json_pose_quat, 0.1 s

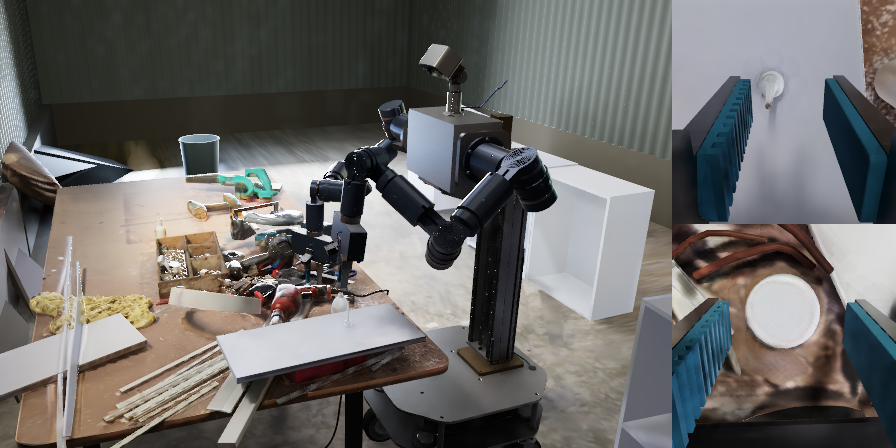R 446 -41 28, 4 2 -100, 50 -87 0, 41. L 492 343 209, 12 -2 -99, -10 -99 0, 27. Camera 994 1677 881, -32 -88 -34, -94 34 0
{"right": {"position": [0.446, -0.041, 0.028], "rotation": [0.006, -0.966, -0.257, -0.022], "gripper": 0.041}, "left": {"position": [0.492, 0.343, 0.209], "rotation": [0.005, 0.997, -0.051, 0.059], "gripper": 0.027}}

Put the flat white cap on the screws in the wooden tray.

{"right": {"position": [0.446, -0.041, 0.025], "rotation": [0.005, -0.966, -0.258, -0.021], "gripper": 0.040}, "left": {"gripper": 0.025}}
